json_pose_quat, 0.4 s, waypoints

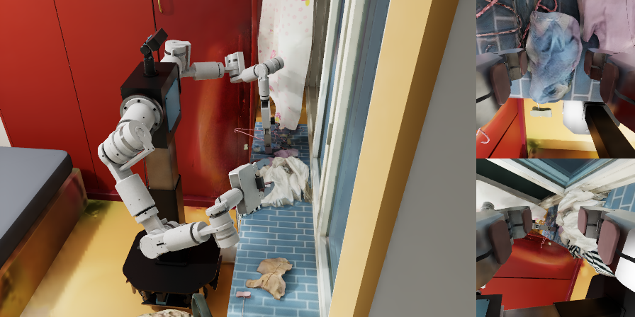R 515 -264 277, 33 89 -32, 24 -41 -88, 80. L 507 328 33, 11 4 -99, 0 -100 -4, 101. Camera 532 -1624 1276, -8 82 -56, 100 10 0
{"right": {"position": [0.515, -0.264, 0.277], "rotation": [0.544, -0.813, -0.008, -0.210], "gripper": 0.080}, "left": {"position": [0.507, 0.328, 0.033], "rotation": [0.021, -0.998, 0.002, -0.053], "gripper": 0.101}}

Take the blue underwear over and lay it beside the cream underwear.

{"right": {"position": [0.517, -0.268, 0.277], "rotation": [0.542, -0.813, -0.007, -0.212], "gripper": 0.078}, "left": {"position": [0.507, 0.329, 0.029]}}
